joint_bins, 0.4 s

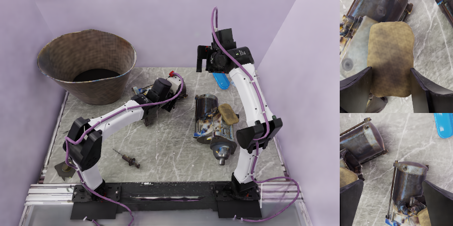R joints 18 111 131 -66 7 15, 449 -175 312, 70 9 -71, 4 -100 -8, 88. L joints -42 101 79 -16 -11 2, 386 2 173, 71 -37 -60, -56 -82 -15, 53. Camera -165 20 960, 52 -3 -86, -1 -100 3

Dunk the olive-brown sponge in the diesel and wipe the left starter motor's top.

128 128 128 128 128 128 255 118 153 164 103 68 69 102
